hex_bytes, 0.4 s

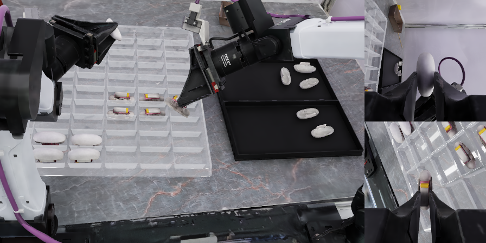R 96 597 551, -82 57 -11, 30 59 75, 13. L -65 530 652, 41 1 91, 0 -100 1, 22. Camera 713, 12 77 63, 99 -16 0

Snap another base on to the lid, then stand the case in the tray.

81F8436F288BA09ACEFFF69B80680F80D7257FEFFF
